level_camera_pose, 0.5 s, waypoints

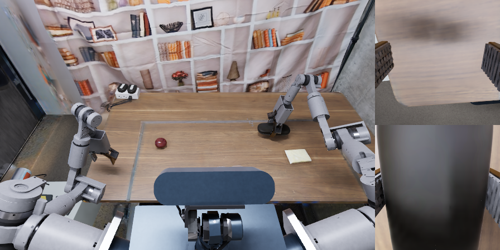R 436 873 774, -11 99 1, 6 0 100, 69. L -364 815 545, -3 100 6, 99 4 -15, 74. Camera 917, 0 73 68, 100 0 0
R609718444489599501506500600069 L409704386497600506599504485074

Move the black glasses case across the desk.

R576714439491599508560499580065 L445699398497595532574523437057
